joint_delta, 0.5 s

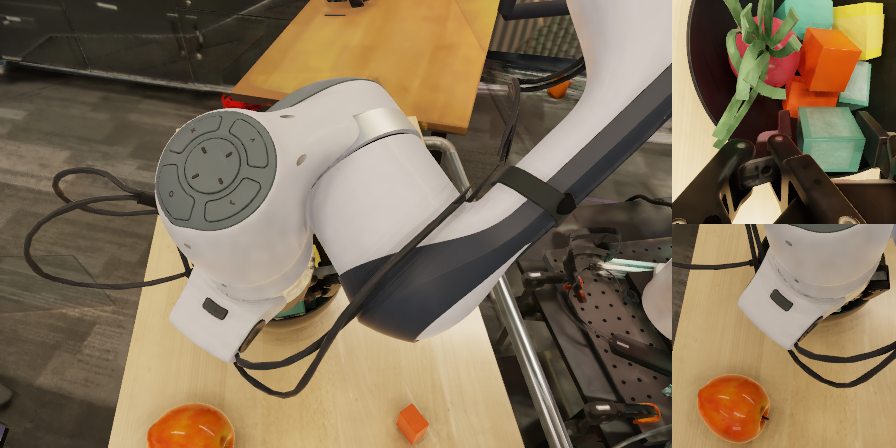R joints 2 24 8 -102 -26 117 -72, 622 19 59, -4 -35 -94, -99 -8 7, 50. Camera 594 339 552, -7 -66 -75, -99 10 0

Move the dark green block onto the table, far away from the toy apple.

R500493501503503491496450
